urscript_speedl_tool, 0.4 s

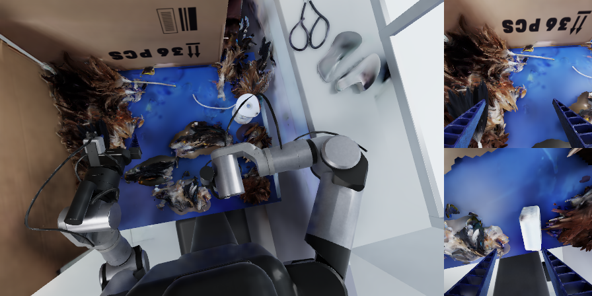R 58 827 -70, 0 99 -14, 100 -1 -8, 70. L -282 725 101, -2 56 83, 100 -2 4, 103. Camera 919, 8 99 9, 100 -8 0

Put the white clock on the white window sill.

speedl(in_tool([0.005, 0.025, 0.000, -0.01, -0.03, -0.22]), a=5) # right
rq_move(87) # right
speedl(in_tool([0.000, 0.000, 0.000, 0.00, 0.00, 0.00]), a=5) # left
rq_move(0) # left
